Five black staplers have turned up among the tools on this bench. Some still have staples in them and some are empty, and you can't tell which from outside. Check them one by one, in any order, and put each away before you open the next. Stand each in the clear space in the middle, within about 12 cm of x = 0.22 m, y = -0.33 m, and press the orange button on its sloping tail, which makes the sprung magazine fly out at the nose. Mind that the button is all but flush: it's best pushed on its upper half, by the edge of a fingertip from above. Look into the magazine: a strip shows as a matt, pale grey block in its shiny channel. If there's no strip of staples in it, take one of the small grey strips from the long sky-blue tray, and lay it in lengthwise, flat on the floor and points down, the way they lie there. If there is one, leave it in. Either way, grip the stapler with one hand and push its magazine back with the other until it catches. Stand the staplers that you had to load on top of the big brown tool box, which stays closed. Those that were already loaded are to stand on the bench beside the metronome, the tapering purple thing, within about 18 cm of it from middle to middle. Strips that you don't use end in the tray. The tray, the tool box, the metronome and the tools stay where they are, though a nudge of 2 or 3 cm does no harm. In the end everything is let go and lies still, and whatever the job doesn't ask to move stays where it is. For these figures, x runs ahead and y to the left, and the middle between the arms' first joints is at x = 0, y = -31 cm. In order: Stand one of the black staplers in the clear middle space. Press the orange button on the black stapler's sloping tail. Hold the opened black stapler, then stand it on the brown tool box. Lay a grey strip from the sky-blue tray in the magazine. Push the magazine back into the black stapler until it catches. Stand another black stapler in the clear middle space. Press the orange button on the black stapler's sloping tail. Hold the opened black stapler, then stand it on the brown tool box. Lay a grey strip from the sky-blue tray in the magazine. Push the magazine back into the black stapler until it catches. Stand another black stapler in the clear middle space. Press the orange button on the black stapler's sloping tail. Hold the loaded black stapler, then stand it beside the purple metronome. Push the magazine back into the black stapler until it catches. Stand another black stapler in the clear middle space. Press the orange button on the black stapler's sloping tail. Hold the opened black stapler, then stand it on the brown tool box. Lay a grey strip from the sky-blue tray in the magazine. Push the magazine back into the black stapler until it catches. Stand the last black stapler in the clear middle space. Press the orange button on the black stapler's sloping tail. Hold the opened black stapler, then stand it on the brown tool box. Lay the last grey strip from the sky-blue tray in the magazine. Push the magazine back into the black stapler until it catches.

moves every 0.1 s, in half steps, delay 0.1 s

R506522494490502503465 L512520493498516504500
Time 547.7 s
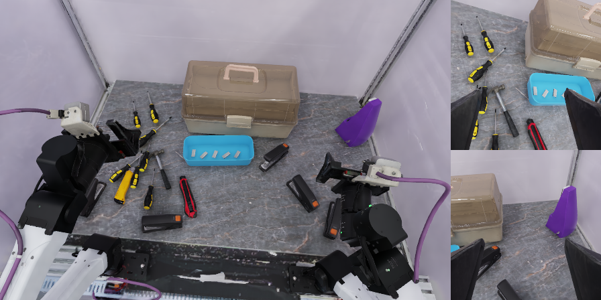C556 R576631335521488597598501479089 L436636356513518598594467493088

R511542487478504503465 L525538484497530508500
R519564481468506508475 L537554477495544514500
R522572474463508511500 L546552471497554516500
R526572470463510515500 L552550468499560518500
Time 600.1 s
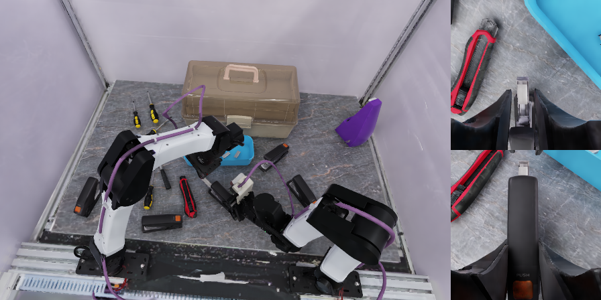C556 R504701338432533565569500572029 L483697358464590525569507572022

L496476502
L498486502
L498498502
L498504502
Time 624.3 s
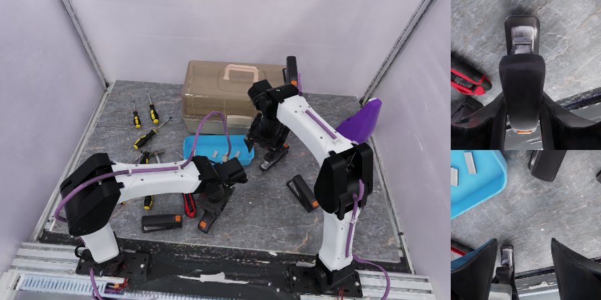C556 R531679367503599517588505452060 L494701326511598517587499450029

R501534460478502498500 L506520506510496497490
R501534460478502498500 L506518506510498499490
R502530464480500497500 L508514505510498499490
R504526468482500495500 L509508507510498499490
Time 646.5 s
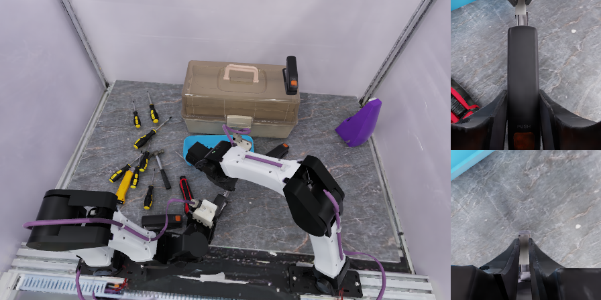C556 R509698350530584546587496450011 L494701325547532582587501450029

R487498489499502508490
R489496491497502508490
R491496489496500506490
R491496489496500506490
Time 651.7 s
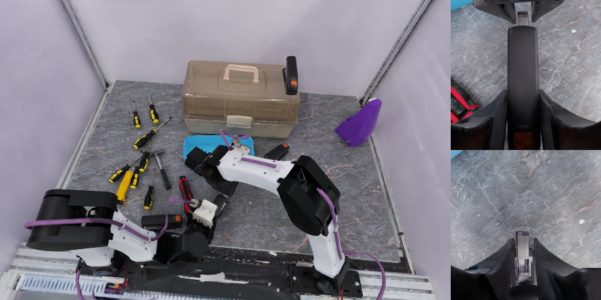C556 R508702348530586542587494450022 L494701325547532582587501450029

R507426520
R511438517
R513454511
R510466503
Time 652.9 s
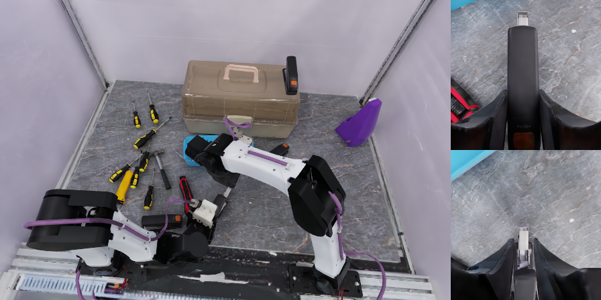C556 R509692350529585543587495451022 L494701325547532582587501450029

R502506500
R500506500
R500506500
R500506500
R500506500
R500506500
R500506500
R500506500
R502512504487502509478
R505516508473502518478
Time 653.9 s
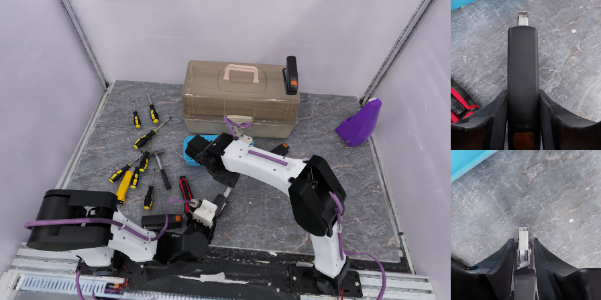C556 R509692351529585543587495451018 L494701325547532582587501450029

R507522510460502527487
R498524506452500533500
R488528501448496538500
R481532493444492538500
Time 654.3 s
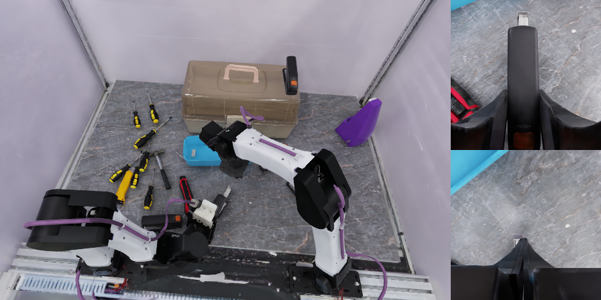C556 R513693355523593530585496447000 L494701325547532582587501450029

R481532487442490538500
R483530485441490540500
R483534481443492540500
R480540477443492540500
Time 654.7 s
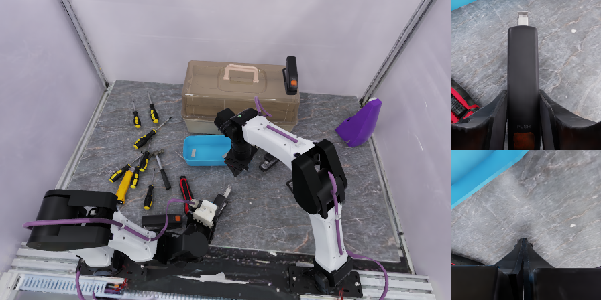C556 R514697358508599508585497448000 L494701325547532582587501450029

R476544468456492531500
R469544460469492522500
R465528454481494515500
R463518450487496513500
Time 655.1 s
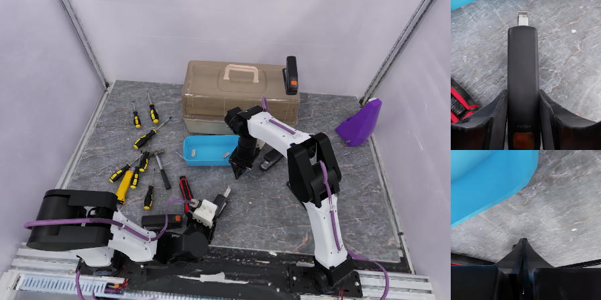C556 R515704358499600492586497449000 L494701325547532582587501450029

R458514445491496511500
R454508441493498511500
R452498441495500512500
R450488445497504514500
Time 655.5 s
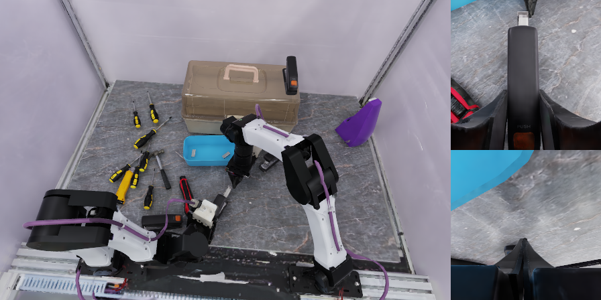C556 R513708351500599488588494452000 L494701325547532582587501450029

R450482447499506514500
R448482445497506514500
R452486445497506512500
R454488447495506512500
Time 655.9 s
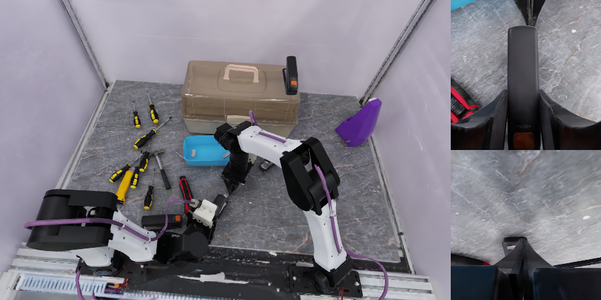C556 R509708345499599489588496453000 L494701325547532582587501450029

R458488449495506512500
R461486451495506512500
R465486460495506512500
R470484468493506513500
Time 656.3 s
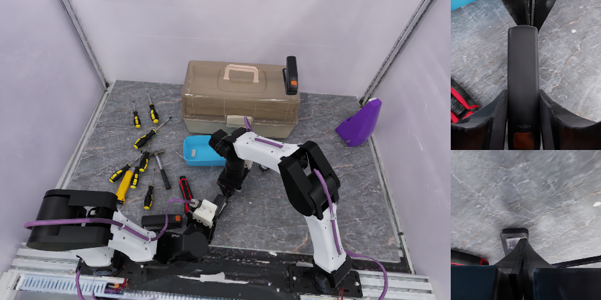C556 R506708340499599490588496453000 L494701325547532582587501450029

R474484476493506513500
R478486477493506513500
R478486477493506513500
R478486477493504513500
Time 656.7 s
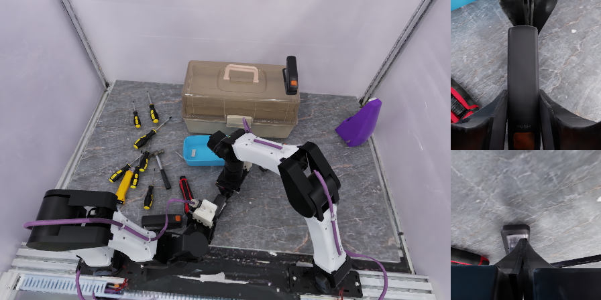C556 R505708340499600490588496452000 L494701325547532582587501450029

R490484497493504511500
R499484516491502511500
R510460535491502509500
R517434551492500507500
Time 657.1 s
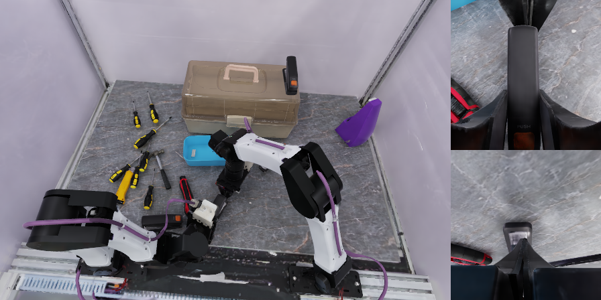C556 R505707340495599490587499450000 L494701325547532582587501450029

R523426549494496502500
R530436530494494496500
R528470502489492493500
R525496490487492491500
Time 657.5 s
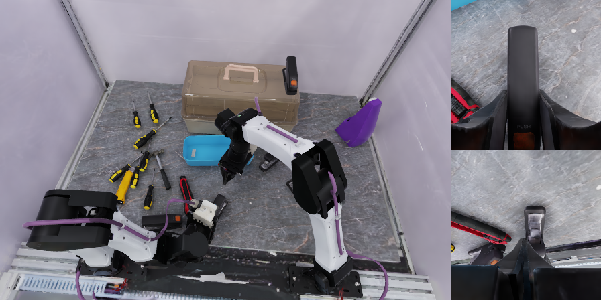C556 R505694349489599492585505448000 L494701325547532582587501450029

R519508491489492493500
R514510497494494494500
R510510503496494494500
R508510505496496496500
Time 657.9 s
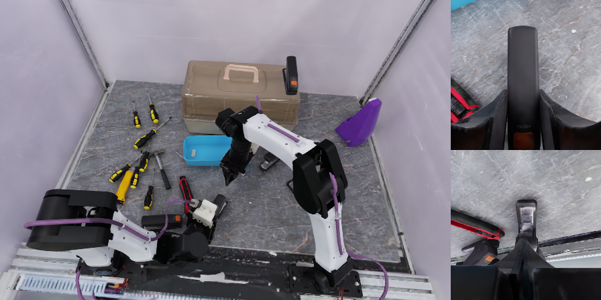C556 R507693347491599489586502449000 L494701325547532582587501450029

R508512505496496496500
R508514505
R506510502
R502504502
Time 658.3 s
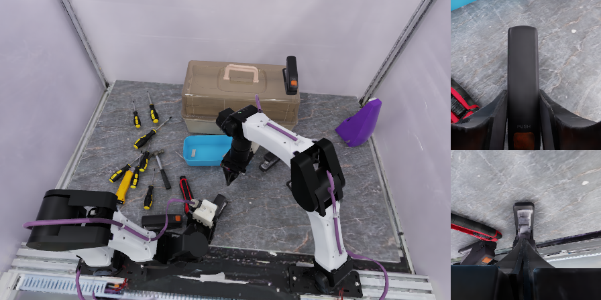C556 R508694347493599487587500451000 L494701325547532582587501450029

hold
hold
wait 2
R524498498502500500540
R548498497502500500540
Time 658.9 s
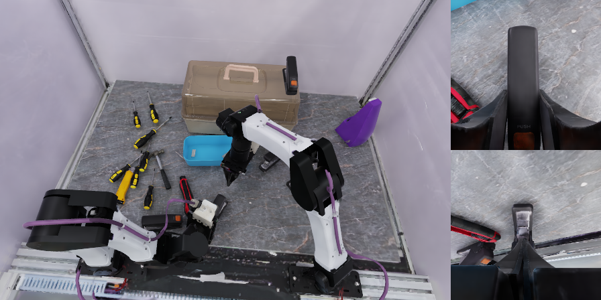C556 R508694347493599486587499451003 L494701325547532582587501450029

R572498493502500500540 L500472502
R584492494504500502516 L500444502
R566482500512492501513 L497420512500498500490
R550482501520484499506 L502400524502494496490
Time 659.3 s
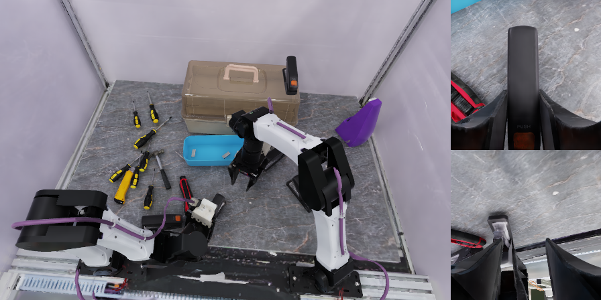C556 R518695346495598483586496449050 L493698325546533582587503450029

R536486500522478497500 L500404530502494496490
R534490496524474494500 L492416537500494500490
R536492500524474492500 L489420539500494502490
R538492501526476492500 L489416545500494502490
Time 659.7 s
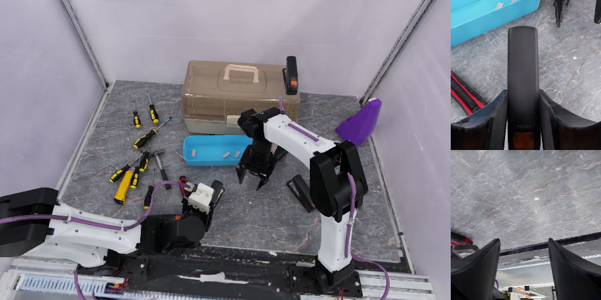C556 R524693346497599489590498457054 L491684330543532584589501455029

R530492504522480495500 L498430532
R530492504522480495500 L500426532500498496490
R530492504524480494500 L500424534500498496490
R536494502524478494500 L497408542502496494490
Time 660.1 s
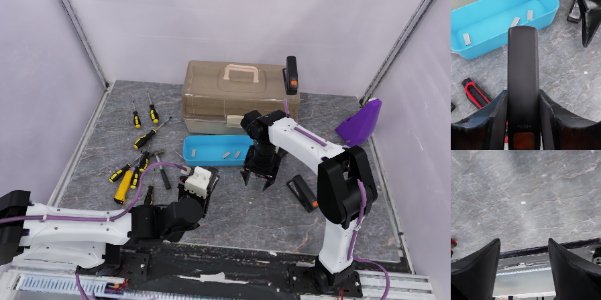C556 R528692345500600496594498466054 L488676337538534586591504458029

R530494504522482495500 L502414536503498490490
R529492508524482496500 L502412534503498490490
R531494510524482496500 L500414536503498492490
R538494505526480496500 L499404546503496492490
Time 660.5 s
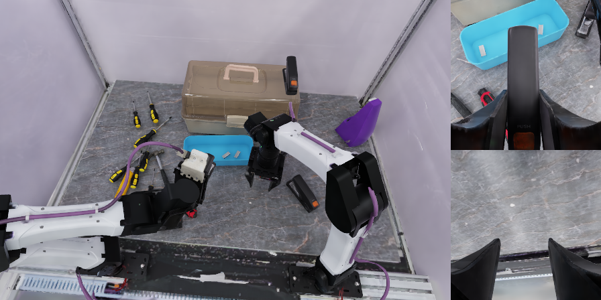C556 R532691344502600503597499474054 L486667343534535587592505462029

R533494508524484496500 L503412540503496488490
R531492512526482496500 L501414540503496488490
R531494512526482496500 L499416544503498490490
R537496510526480496500 L496408552503496492490
